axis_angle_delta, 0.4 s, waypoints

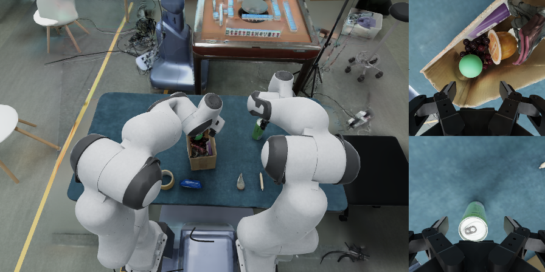R 555 -304 177, 1 -5 -100, -85 53 -3, 85. L 483 47 189, 22 21 -95, -89 44 -11, 67. Camera -114 -19 1136, 51 3 -86, 6 -100 0

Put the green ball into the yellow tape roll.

right position: 1.7 1.5 0.6; rotation: 0.56 0.15 0.81 4.9; gripper: 8.5
left position: 1.3 -1.2 -0.9; rotation: 0.35 -0.26 -0.90 5.6; gripper: 6.7
